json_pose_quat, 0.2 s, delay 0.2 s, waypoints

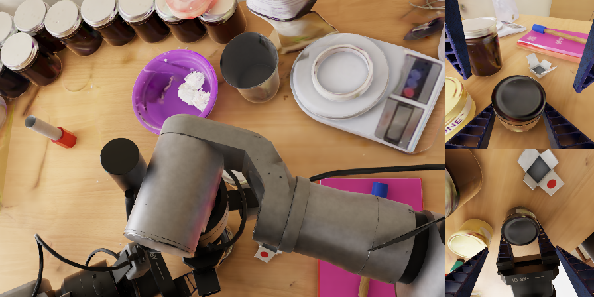R 207 32 77, -8 20 -98, -93 -38 0, 103. L 207 33 19, 50 -80 -34, -85 -53 -1, 62. Camera 163 -205 740, 26 30 -92, 9 -95 -28
{"right": {"position": [0.207, 0.032, 0.077], "rotation": [0.060, -0.825, 0.554, 0.089], "gripper": 0.103}, "left": {"position": [0.207, 0.033, 0.019], "rotation": [0.276, 0.714, -0.397, 0.506], "gripper": 0.062}}

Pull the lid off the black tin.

{"right": {"position": [0.209, 0.033, 0.073], "rotation": [0.060, -0.826, 0.554, 0.088], "gripper": 0.083}, "left": {"rotation": [0.275, 0.716, -0.397, 0.505], "gripper": 0.022}}
